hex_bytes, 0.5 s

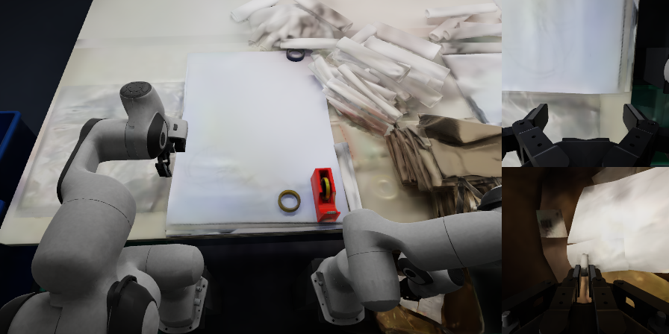R 567 1250 122, -20 98 -7, 87 14 -48, 9. L -269 795 470, -2 100 0, 3 0 -100, 85. Camera 1096, -1 87 50, 100 1 0

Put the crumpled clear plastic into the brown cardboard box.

801801803800800800FF1800800800800800800006
